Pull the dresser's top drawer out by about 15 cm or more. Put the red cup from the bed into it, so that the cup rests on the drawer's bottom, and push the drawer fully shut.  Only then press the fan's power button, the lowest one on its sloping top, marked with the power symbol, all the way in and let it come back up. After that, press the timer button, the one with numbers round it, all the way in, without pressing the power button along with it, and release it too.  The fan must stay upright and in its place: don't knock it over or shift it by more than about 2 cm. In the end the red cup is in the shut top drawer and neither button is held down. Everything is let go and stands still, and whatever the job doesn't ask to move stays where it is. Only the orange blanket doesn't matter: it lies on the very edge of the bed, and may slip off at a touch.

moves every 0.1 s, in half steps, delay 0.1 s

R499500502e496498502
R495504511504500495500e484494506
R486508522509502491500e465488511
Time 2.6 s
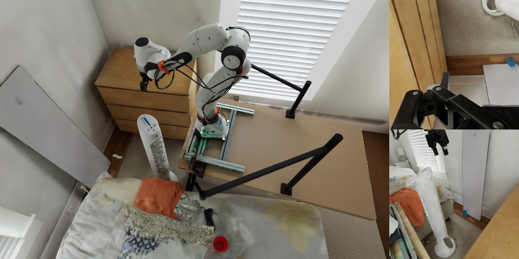C556 R423750498490599512475509404087e540651460

R478512538514502488500e437482519
R463516555518504481500e410476526
R450522570524506478500e381474535
R436530585529506474500e352476544
R427542598534508470500e331482550
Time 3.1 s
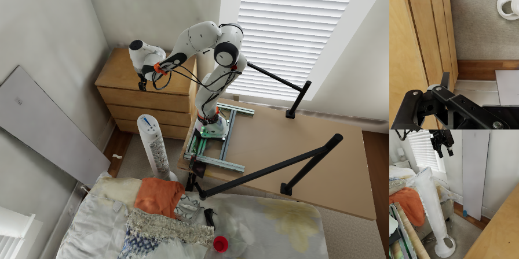C556 R420753505497597522475521405087e530649463

R419552609538508468500e311494556
R409564619542506466500e295510562
R400576628545506468500e284530564
R393590632549504469500e278552565
R386604635551500473500e277576564
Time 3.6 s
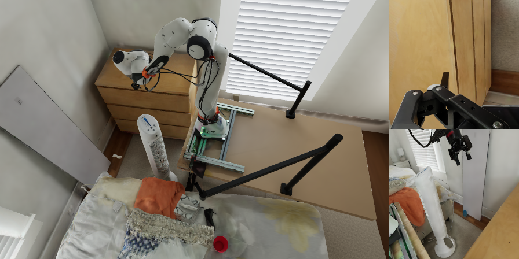C556 R407764525513588545480547414087e500649472

R381618634555498475500e281600561
R379630630556494481500e290624558
R380640626558490485500e304646553
R383650615556486491500e320662548
R388656604553484494500e339676542
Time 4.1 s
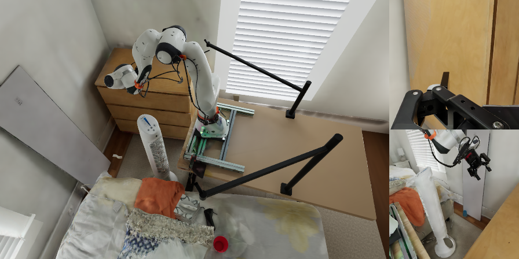C556 R389787547519567572492574433087e466666482

R393660590551480497500e362686534
R402658577549478501500e382690526
R410656563544476504500e404690520
R422650550540474506500e425684515
R432640540536474509500e444674509
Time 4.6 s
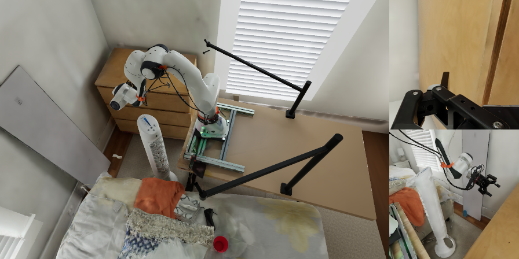C556 R375818560507544589503589455087e443695489

R442624530532476511500e459660505
R450608521527478510500e473642500
R457586516523480509500e482620497
R465564511519484508500e491594496
R470536511514488508500e495566496
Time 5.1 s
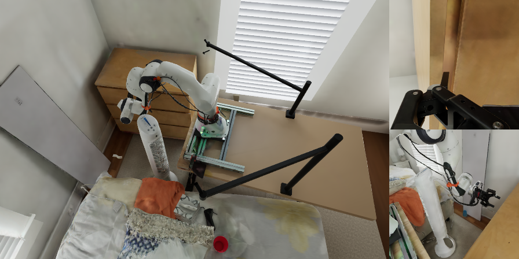C556 R369843564492532594505595469087e436720490

R476512510511494505500e498540496
R479496509509496504500
R483488507508498506500
R485486507508498503500
R488488506508498503500
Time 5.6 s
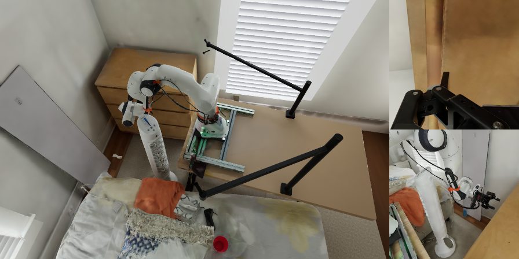C556 R367847564488529595505596471087e436727490

R491488506508498503500
R492492504506500502500
R496496502
hold
hold
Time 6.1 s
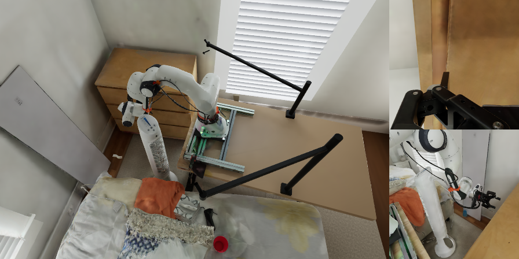C556 R366846565487526596504596474087e436727490

hold
hold
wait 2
R505502521
R508506537
R507508542
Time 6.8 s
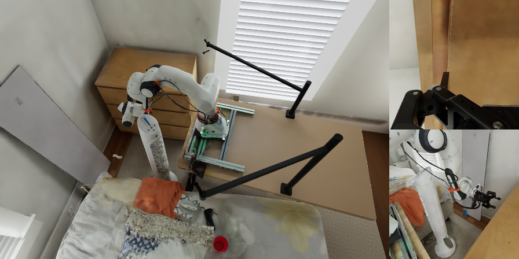C556 R366845566487525596504597475087e436728490

R506510543
R504514540
R501514533494498501500
R497516528492498501500
R498516523492498501500
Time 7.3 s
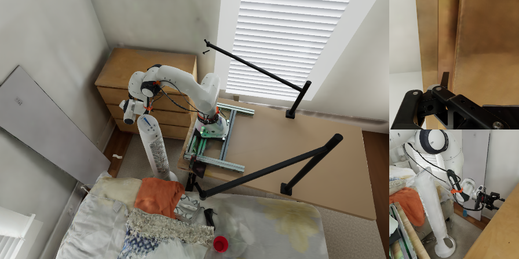C556 R368845573488523597504597477087e436729492

R498516520492498501500
R498516520493498500500
R498518520493498500500
R499516522493498500500
R499514519493498500500
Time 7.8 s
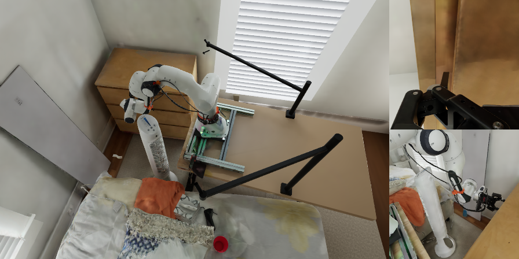C556 R368846575488523596503597477087e437730493

R498510516493498500500
R498508513494498501500
R497506510
R497506510
R500504507
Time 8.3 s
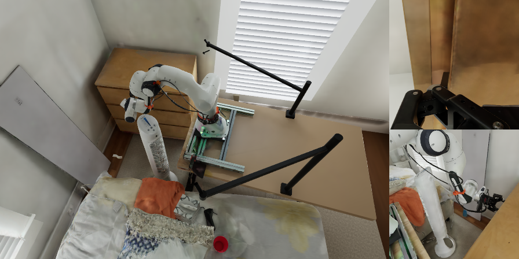C556 R368847577487525596503597475087e437731494

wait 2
R499500494
R499500494
R499500494
R499500494
R499500494
R499500494
R498500496
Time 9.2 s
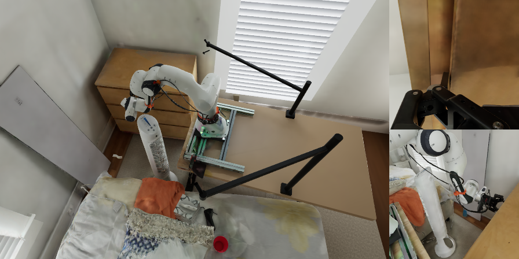C556 R368848578487526596503597474087e438731495

hold
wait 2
R502512501
R503524502
R503534502
R503546502
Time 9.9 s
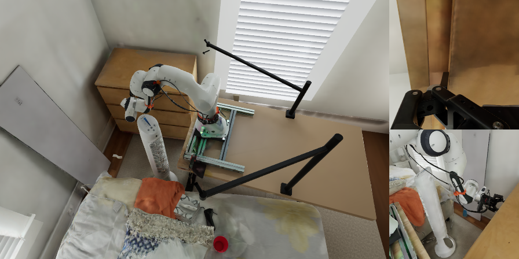C556 R367848578486526596503597474088e437732495

R501546488
R503548472
R499548447495500496500
R496548423491500496500
R494544395484500496500
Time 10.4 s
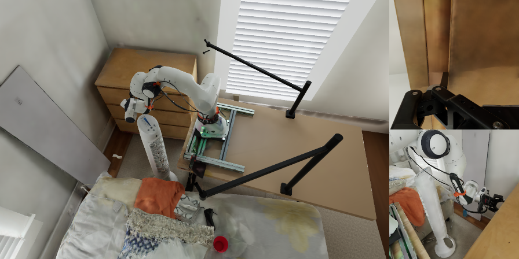C556 R367848578487523597502597478088e437733494

R492540374476500495500
R494538382475498494500
R495536373467498491500
R497534370458496490500
R499534388461496489500
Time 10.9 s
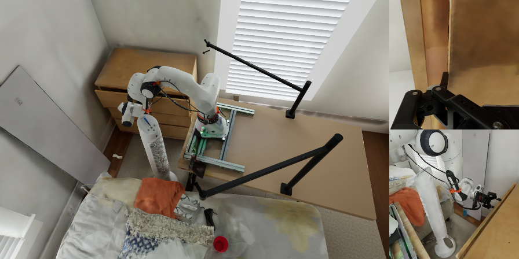C556 R364848565488527595501596472088e436730491

R503532384453496486500
R503532379449496485500
R506532393453496486500
R505530387452496485500
R507530381449496485500
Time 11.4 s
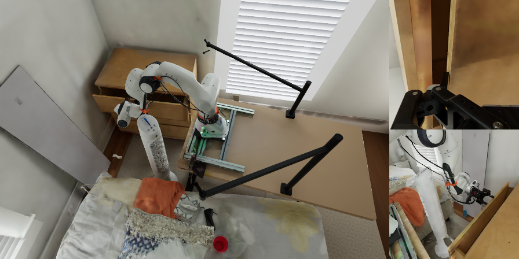C556 R362848550488544589502590456088e436720490

R509530395453496486500
R509530385451494487500
R509530378449494485500
R512530395455496487500
R511528399459496488500
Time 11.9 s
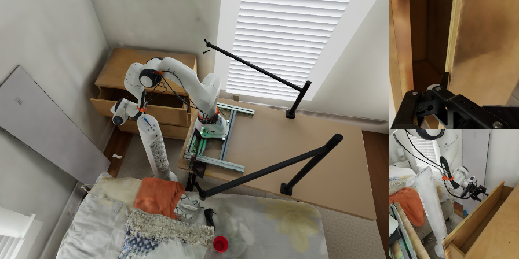C556 R361847536489561578505579439088e438713492

R512524405464496489500
R514502422464496489500
R517480436461496489500
R526434450461496489500
R535390461461496489500
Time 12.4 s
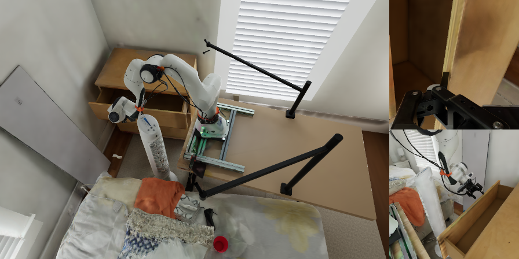C556 R359846525490574567507567426088e441706495

R545350476465496490500
R553326481468496489500
R554368487478498489500
R559370483480498490500
R561372477477496491500
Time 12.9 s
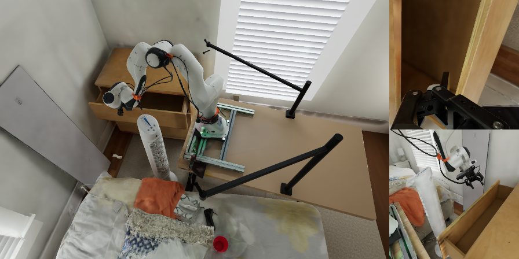C556 R360822522491585551509552415087e451688500

R552404479480496490500
R545434488487496493500
R539468491493498493500
R533492489495498494500
R528498488495498494500
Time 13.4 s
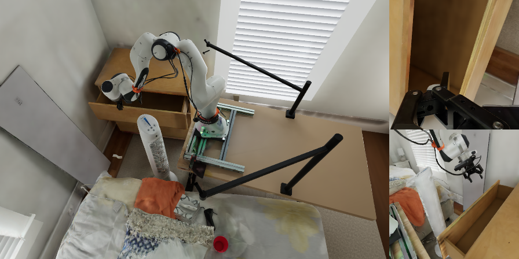C556 R364809520492589545510546412087e460677500

R523496492495498494500
R518492496
R510490500
R504490501
R503496500
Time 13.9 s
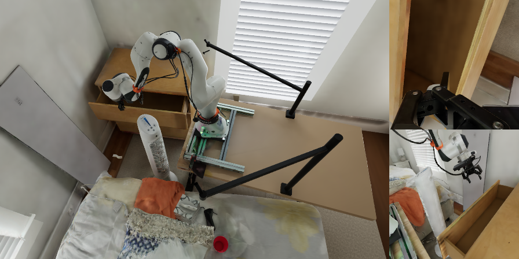C556 R367808519494590543512544411087e461676500

hold
hold
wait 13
R495502496e497502498
R494502481498498499500e491502491
R489502457496496495500e485502479
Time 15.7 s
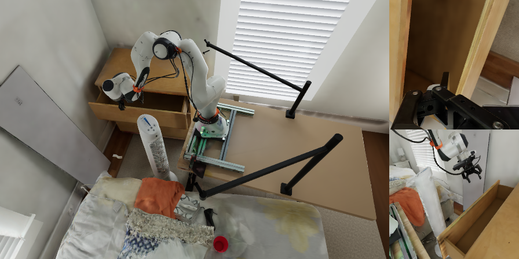C556 R367808519494590543512543411087e461675499

R487502426495490489500e480502463
R482500396494486484500e471502445
R482496371495480479500e465502428
R487494347496478475500e466502414
R495490326494474471500e467500402
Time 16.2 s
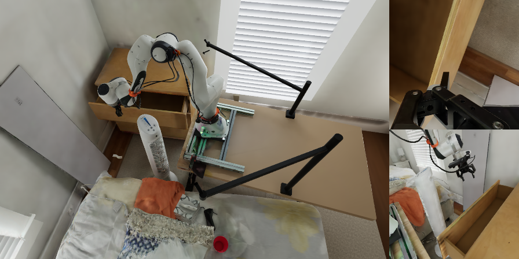C556 R365809501497593536521536409087e458675492

R504486306491470469500e472498391
R517480285489466467500e479498382
R531474269485462467500e488496376
R548468251483458466500e499494368
R568460238479456465500e510492367
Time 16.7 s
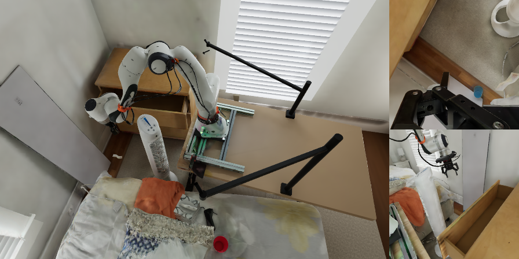C556 R366808457508597524544518412087e453676473

R586454229476452465500e523490366
R607446225473450466500e533490369
R582456318483462476500e529490408
R595452320480462476500e536490412
R615446309474458474500e543490413
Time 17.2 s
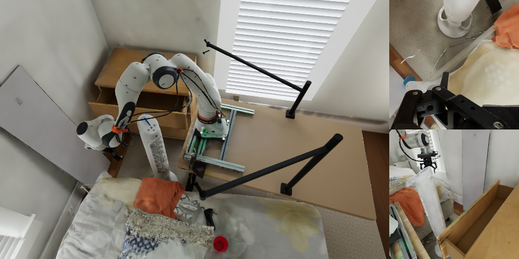C556 R382803405521597509568493427087e456675450

R647436276468452469500e553490405
R615446334479462478500e544492428
R630440333478460479500e551490429
R644436335472460477500e555490434
R666428324467456474500e564490432
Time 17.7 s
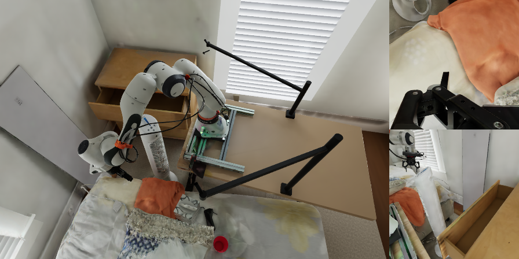C556 R405795366534594497580469449087e463674435

R679422323466454475500e567490435
R676420341469456478500e566490442
R661426369472460480500e561490453
R635434402477466484500e551492463
R603446436483474486500e540492475
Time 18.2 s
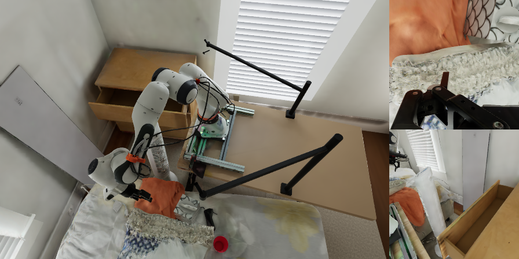C556 R438783331549586486584449480087e474674424

R568460467488482489500e528494485
R535474493496488492500e516494494
R516482509499492494500
R508486513501494496500
R508486513502496497500
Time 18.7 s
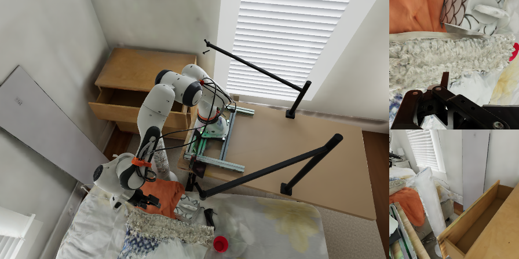C556 R448779323553583484583445491087e478673421

R511486513502496497500
R512486511502496497500
R511488508
R508490506
R505494504
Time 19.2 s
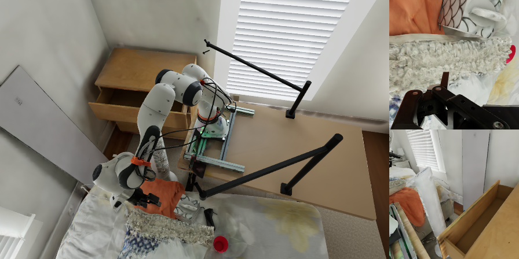C556 R448778325555582485582444492087e478673421

hold
hold
R499504502
R499504502
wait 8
R504504495502500501500e501504496
R518514486506500505500e504508488
R539526474514498508500e513516475
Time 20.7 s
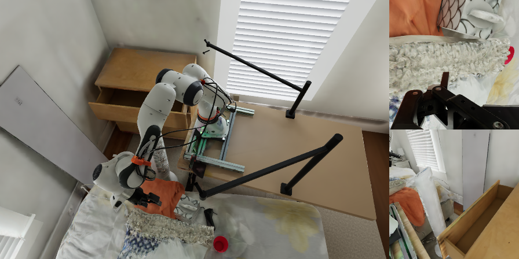C556 R449777325555582486582444492087e479673421

R563544457521498515500e523524458
R583562439530498524500e534536443
R599576424533498533500e544546428
R614584407534498542500e554556421
R627588399531498547500e565564416
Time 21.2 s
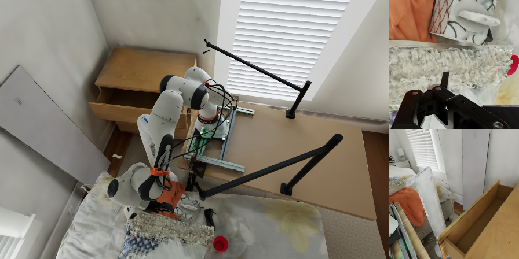C556 R465784318548587499587452488087e485675414

R640588394525500550500e575570416
R652588392517502554500e586574419
R660584394509502556500e593576426
R668580397501502553500e598578432
R673572403494504550500e600578444
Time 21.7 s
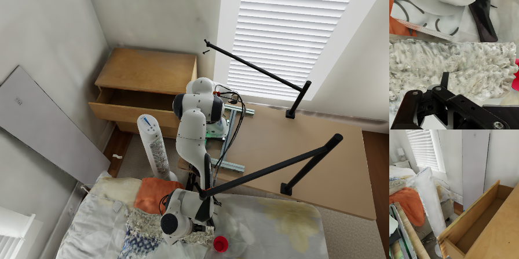C556 R498800303521597514597481486087e501685401

R673566410487504545500e598576452
R666558420482504542500e594574462
R652550432480504535500e584568472
R631540441480504528500e572560478
R601530449480504520500e554552483
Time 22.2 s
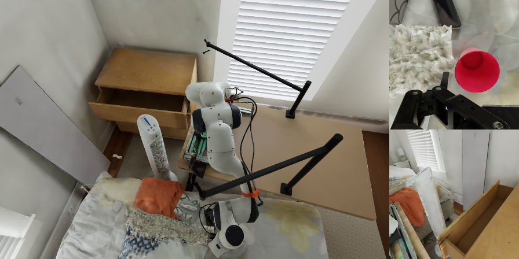C556 R534811293497600509599504487087e519694395

R563520457484504516500e534542487
R528512461489504509500e515532489
R505506466491504506500
R495502469492504504500
R494502474492502504500
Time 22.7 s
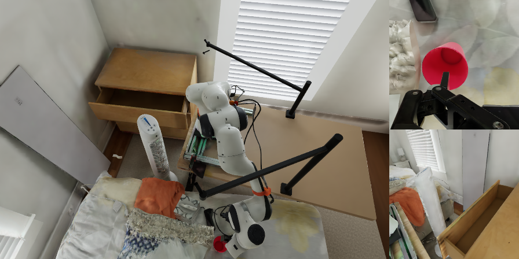C556 R545814291491599505599510487087e526699393

R496502475492502504500
R498504476492502504500
R500504480495502504500
R502504487
R505504494
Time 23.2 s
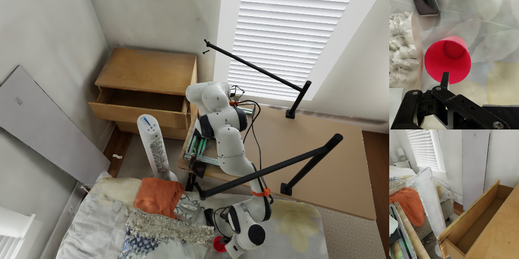C556 R544814288489599502598511486087e526700393

R504500498
hold
hold
hold
hold
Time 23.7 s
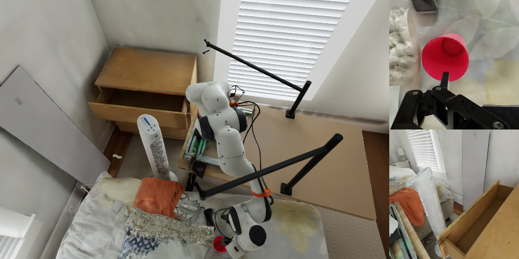C556 R544814287489599501598511485087e526701393

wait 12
R487518508503500500462
R476536512504500501462
R472552512506500499464
R473562507503500500474
R483550500501498498484
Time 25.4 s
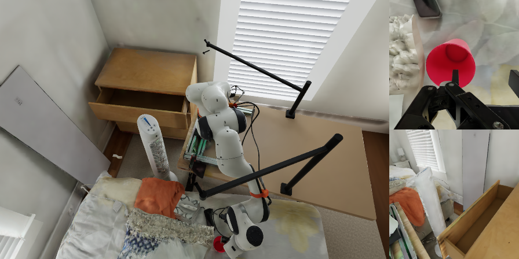C556 R542818290489599504598512485061e525702392

R490548493498496499493
R497542488
R499540484494496498500
R498532482494496498500
R497530480494498498500
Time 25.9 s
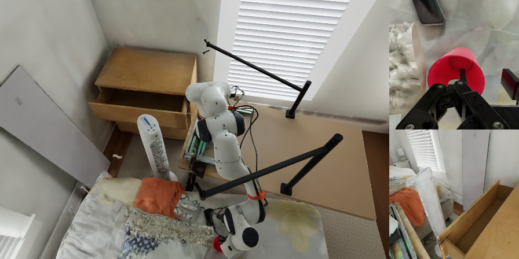C556 R540825292488599507598513485050e524705391

R498528479494498498500
R496530478494498498500
R496532478494498498500
R498532476494498498500
R499528474494498498500
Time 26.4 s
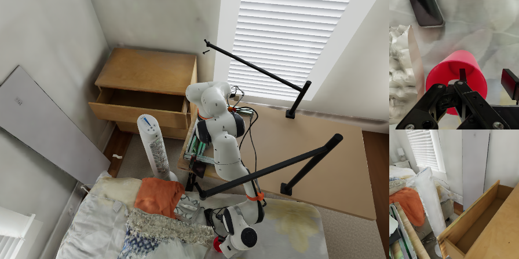C556 R539828293489599507598512485050e524707391

R499522474493496500460
R500518473493496500460
R499514474493496500460
R500512476494498498462
R500512476494498498471
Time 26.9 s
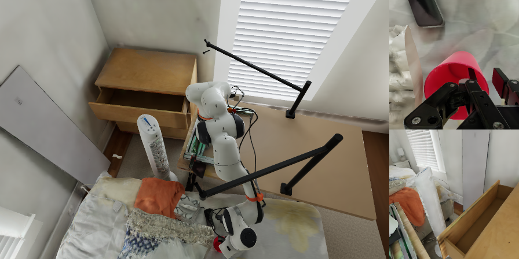C556 R539830293488599507598513485024e524708390

R500512476494498498481
R500512480494498498490
R501512486496498499495
R501510491498498499495
R502508494498500499495
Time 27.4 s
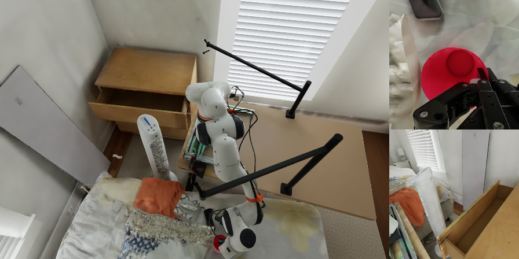C556 R539830290489599505598512486005e524709390

R502508497
R503508500
R502506501
R502506501
R502506501
R502506501
R502506501
R502506501
R502506501
R503506502
R503506502
R503506502
R520468510
R537430517
R540416544497502498495
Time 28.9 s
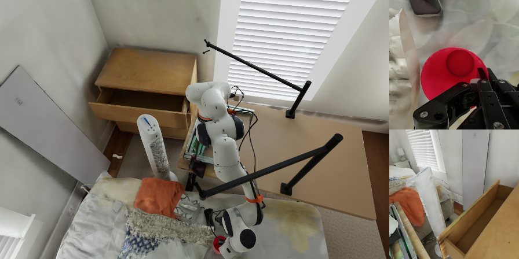C556 R539830289489599504598511486005e524709390

R536408573
R525410602498508496495
R516416622500510497495
R509420635501510496495
R507424641501510496495
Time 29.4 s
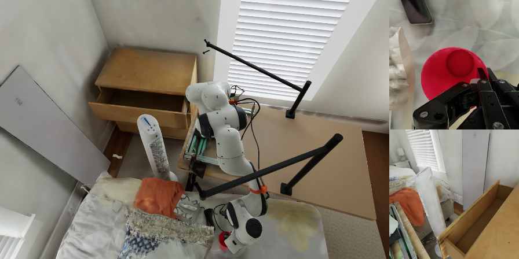C556 R545820295491600499599509486005e525696395

R508424643498510496495
R508424643498510496495
R508424643498510496495
R506424642498510496495
R507424641498510496495
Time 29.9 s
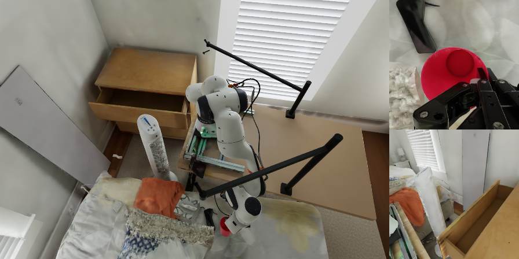C556 R548812311494600497599506484005e524679405

R507426641498510496495
R507426641498512496495
R507428638498512496495
R506430632496512495495
R502442610498510496495
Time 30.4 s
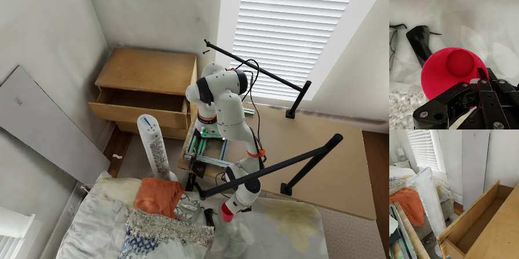C556 R550803328496600494598503482005e523665417

R501448602498510496495
R501456592500510497495
R501460584500510497495
R503462578500508497495
R501466570500508497495
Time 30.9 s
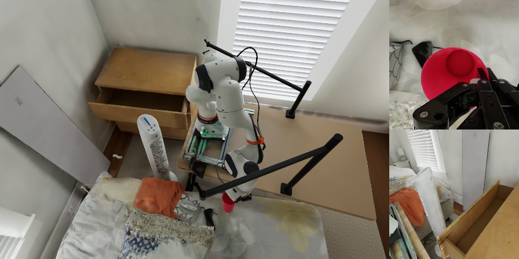C556 R551797338497600492598501481005e522658427

R500468564500508497495
R500472562500508497495
R500472559501508498495
R501474557500508500495
R500474554500508500495
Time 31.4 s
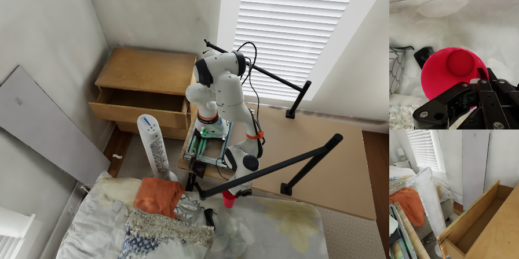C556 R551794343498600491598500480005e521656432

R501476550501508498495
R500480544501508498495
R498482540501508498495
R498484538501508498495
R498486538501508498495
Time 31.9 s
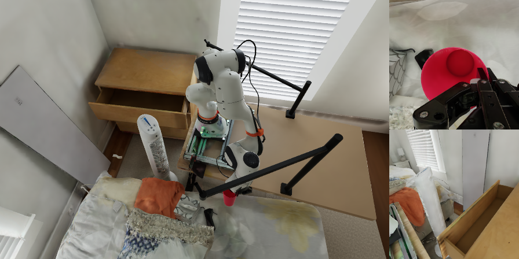C556 R552793345498600491598500480005e521654435

R499486536501508498495
R498484530
R496486522
R496490512
R498496506
